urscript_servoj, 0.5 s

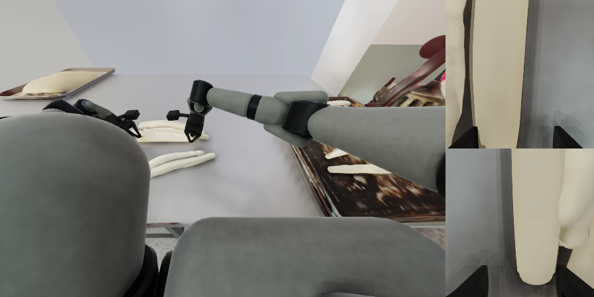R joints -64 -10 -60 -69 7 60 -57, 516 199 29, 1 33 -94, 100 -2 0, 37. L joints -43 62 -27 -57 11 -19 -91, 510 444 24, 4 -48 -88, -99 -11 2, 40. Torso joints 577. Base. Camera 66 61 422, 70 0 -72, 0 -100 0
servoj([-1.1113, -0.1744, -1.0392, -1.2057, 0.1246, 1.0530, -0.9971]) # right
rq_move(150) # right
servoj([-0.7431, 1.0772, -0.4713, -0.9961, 0.1961, -0.3364, -1.5920]) # left
rq_move(142) # left
set_torso([0.577])
set_base([0.000, 0.000, 0.0000])

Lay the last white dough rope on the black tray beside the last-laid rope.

servoj([-1.0855, -0.2070, -1.0490, -1.1900, 0.1155, 1.0540, -0.9658]) # right
rq_move(148) # right
servoj([-0.7842, 1.1055, -0.6092, -1.0333, 0.2544, -0.3240, -1.5034]) # left
rq_move(138) # left
